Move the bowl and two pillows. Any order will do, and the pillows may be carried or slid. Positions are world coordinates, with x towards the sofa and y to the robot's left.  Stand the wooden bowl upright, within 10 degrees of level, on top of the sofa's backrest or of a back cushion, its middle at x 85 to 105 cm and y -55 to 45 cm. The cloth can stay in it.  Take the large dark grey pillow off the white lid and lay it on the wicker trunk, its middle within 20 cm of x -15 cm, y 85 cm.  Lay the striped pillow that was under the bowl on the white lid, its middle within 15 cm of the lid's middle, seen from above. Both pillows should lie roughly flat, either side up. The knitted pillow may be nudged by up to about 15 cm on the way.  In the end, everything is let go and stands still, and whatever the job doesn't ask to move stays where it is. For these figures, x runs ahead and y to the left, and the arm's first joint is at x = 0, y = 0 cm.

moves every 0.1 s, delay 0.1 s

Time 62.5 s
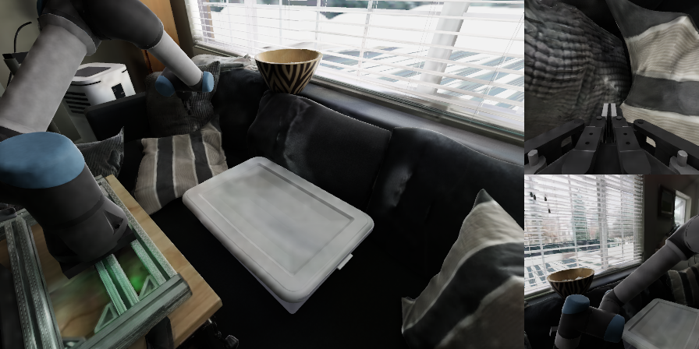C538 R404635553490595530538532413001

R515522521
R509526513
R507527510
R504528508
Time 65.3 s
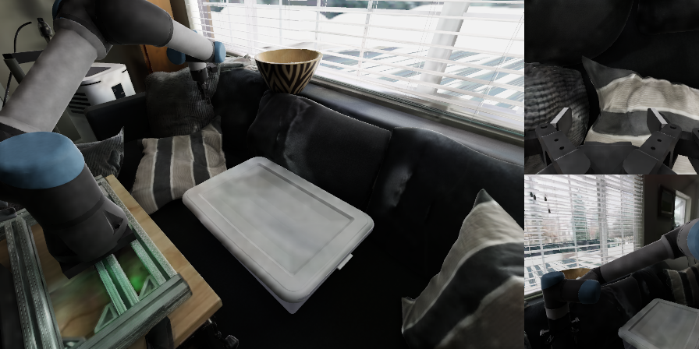C538 R428621549506600500542497409085

R501498500
hold
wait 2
R501505503501498496500
R502510505502496493500
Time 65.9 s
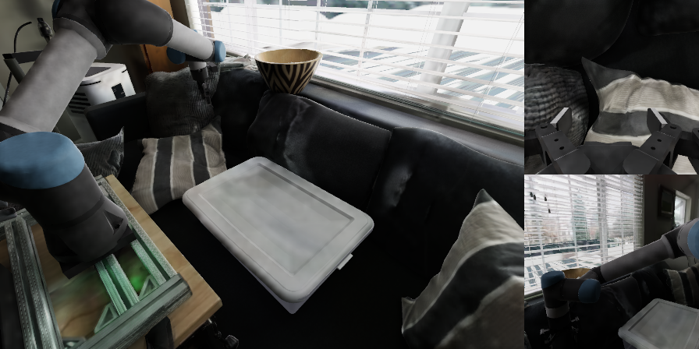C538 R428620549507600501542497409085

R502518510504493488500
R502524511506491486500
R501530513507489484500
R501531512506489483500
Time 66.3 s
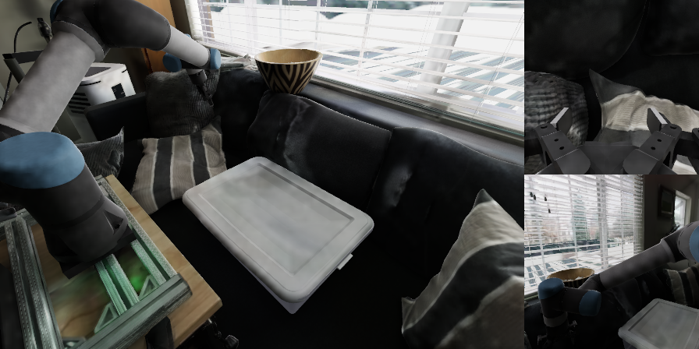C538 R430625554524597510550496414085

R501532513506489483500
R501533512506489483500
R501533512506488484500
R501532511505489484500
